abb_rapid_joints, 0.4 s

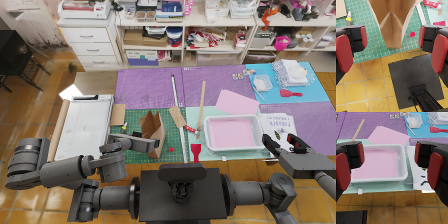R joints 158 81 52 116 -20 73 -29, 262 -522 406, 77 -4 -64, -4 -100 1, 106. L joints -86 74 12 -102 -151 81 -66, 291 172 377, 41 -11 -91, -28 -96 -1, 106. Camera -90 37 1325, 50 1 -86, -3 -100 -2
T_ROB_R: MoveAbsJ [157.7,80.8,51.7,115.6,-20.3,72.7,-29.2], vmax, fine, tool0;
T_ROB_R: g_MoveTo 106.0;
T_ROB_L: MoveAbsJ [-86.4,74.3,11.8,-102.2,-150.9,81.5,-65.7], vmax, fine, tool0;
T_ROB_L: g_MoveTo 106.0;

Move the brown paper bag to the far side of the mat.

T_ROB_R: MoveAbsJ [158.2,80.8,51.4,115.9,-20.6,72.8,-29.4], vmax, fine, tool0;
T_ROB_L: MoveAbsJ [-81.0,75.2,12.7,-111.5,-144.1,71.7,-71.4], vmax, fine, tool0;
